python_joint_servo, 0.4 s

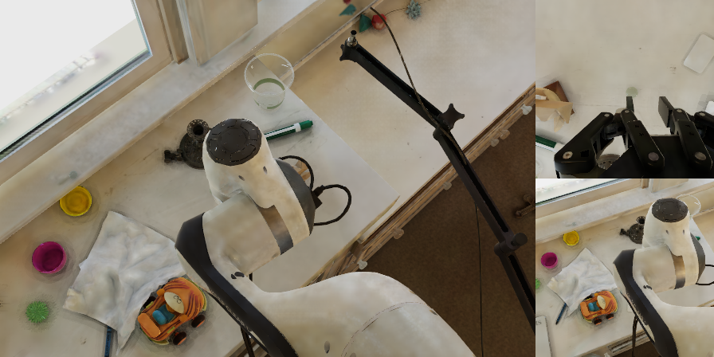R joints -14 -16 -17 -141 -7 127 -11, 381 -237 283, 0 -2 -100, 25 97 -2, 37. Camera 194 -9 1228, 19 -31 -93, -85 -53 0
arm.servo_j([-0.244, -0.271, -0.300, -2.465, -0.119, 2.224, -0.196])
arm.gripper.move(0.037)

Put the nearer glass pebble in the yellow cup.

arm.servo_j([-0.249, -0.205, -0.336, -2.460, -0.084, 2.281, -0.258])
